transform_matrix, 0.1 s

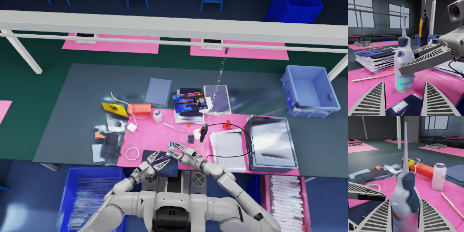R 388 29 128, 52 78 -35, 83 -56 -1, 50. L 336 75 107, 71 -67 -21, -69 -73 0, 74. Camera -104 -6 1400, 50 2 -87, 6 -100 1
right matrix: 0.200 0.831 0.519 0.388 0.289 -0.557 0.779 0.029 0.936 -0.006 -0.352 0.128; gripper: 0.050
left matrix: 0.153 -0.687 0.710 0.336 -0.145 -0.726 -0.672 0.075 0.977 0.000 -0.211 0.107; gripper: 0.074

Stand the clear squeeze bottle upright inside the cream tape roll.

right matrix: 0.198 0.832 0.518 0.389 0.288 -0.554 0.781 0.031 0.937 -0.005 -0.350 0.129; gripper: 0.009
left matrix: 0.154 -0.687 0.710 0.336 -0.146 -0.727 -0.671 0.075 0.977 0.000 -0.212 0.107; gripper: 0.075
